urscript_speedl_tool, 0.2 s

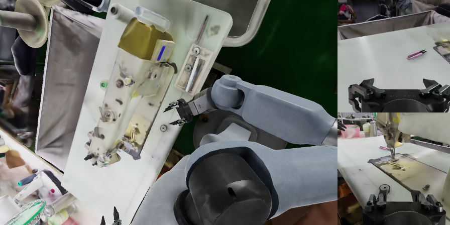R -276 695 -169, -82 40 -41, -45 -1 89, 50. L -560 632 -645, -56 60 57, 72 0 70, 103. Camera 743, -36 91 -19, 93 36 0

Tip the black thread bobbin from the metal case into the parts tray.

speedl(in_tool([-0.014, -0.137, 0.151, 0.21, 0.10, -0.10]), a=5) # right
rq_move(134) # right
speedl(in_tool([0.000, 0.000, 0.000, 0.00, 0.00, 0.00]), a=5) # left
rq_move(0) # left
